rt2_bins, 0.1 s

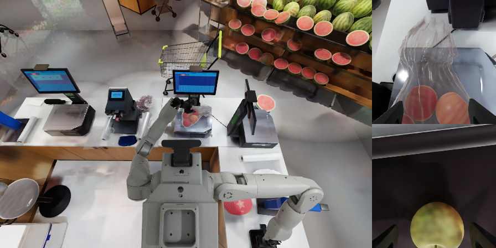R -316 -576 36, -25 -5 -97, -5 -100 7, 67. L 650 -86 360, 19 -72 -67, -98 -7 -20, 61. Camera -111 -24 1471, 48 1 -88, 0 -100 -1

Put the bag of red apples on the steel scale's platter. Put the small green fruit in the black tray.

0 131 127 138 128 128 128 63 127 128 129 128 128 128 78
